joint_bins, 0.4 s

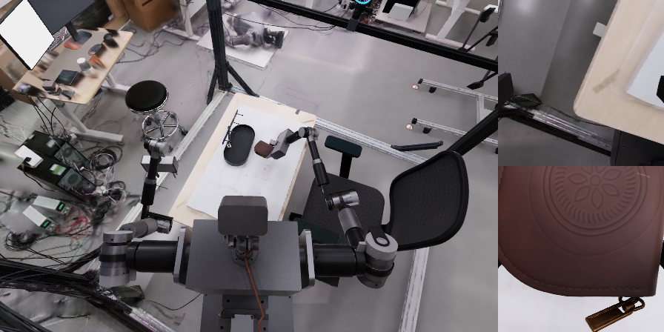R joints 147 -88 -109 -46 43 84 -56, 662 -115 118, 17 47 -87, 93 -36 -1, 81. L joints -111 -86 103 -110 -10 132 -17, 466 428 174, -2 2 -100, 1 -100 -2, 82. Camera -142 -20 1408, 48 2 -88, 2 -100 -1

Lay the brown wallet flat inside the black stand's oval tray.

134 76 139 177 63 63 199 238 128 128 128 128 128 128 128 255
